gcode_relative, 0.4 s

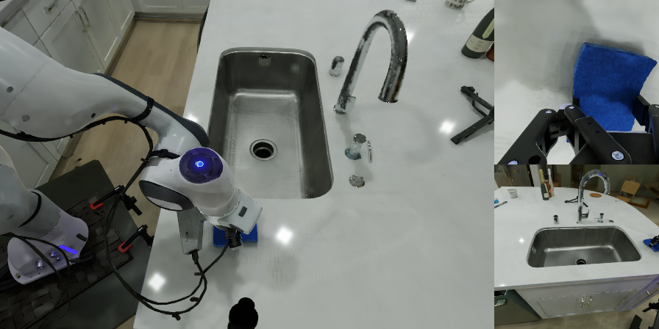R 403 -346 13, 15 -3 -99, 39 92 3, 58. Camera 242 -605 744, 36 46 -81, 79 -61 0

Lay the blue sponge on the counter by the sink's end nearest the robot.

G91 G1 X-0.1 Y-0.5 Z-0.7 A0.1 B0.2 C0.0 S18.3
